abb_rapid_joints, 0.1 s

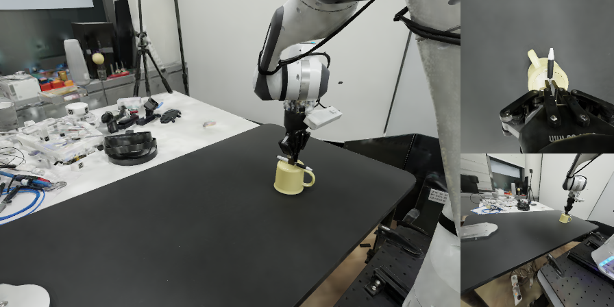R joints 9 28 -41 -123 28 139 -50, 479 -294 102, -2 1 -100, 1 100 1, 9. Camera 27 419 559, 63 -62 -47, -70 -72 0
MoveAbsJ [9.0,27.8,-40.6,-122.5,28.4,139.1,-50.1], vmax, fine, tool0;
g_MoveTo 8.8;

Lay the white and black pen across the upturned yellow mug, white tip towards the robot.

MoveAbsJ [8.7,27.9,-39.9,-123.1,30.1,141.3,-52.3], vmax, fine, tool0;
g_MoveTo 0.0;
